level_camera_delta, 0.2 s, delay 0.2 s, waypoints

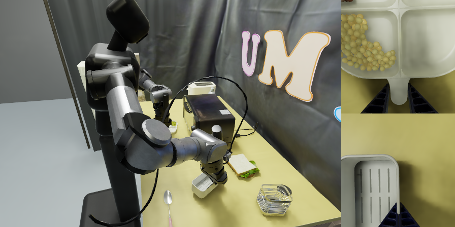R 196 669 534, 28 93 25, 65 0 -76, 3. L -57 705 969, 1 99 10, 99 1 -15, 26. Camera 728, 0 50 87, 100 1 0

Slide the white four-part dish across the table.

R520500485499513500497 L505500475501506499474
